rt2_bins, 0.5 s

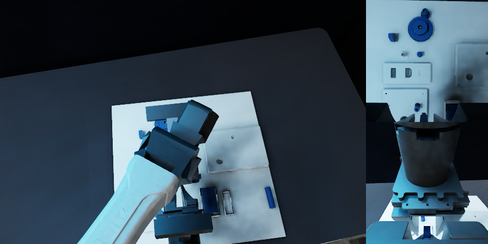R 305 -31 105, 99 -11 -11, -11 -99 0, 9. L 325 -34 107, 33 -4 -94, -11 -99 0, 30. Camera 152 -4 769, 41 -10 -91, -23 -97 0

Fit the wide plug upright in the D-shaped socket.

0 128 128 128 128 128 128 255 128 128 128 128 128 128 153
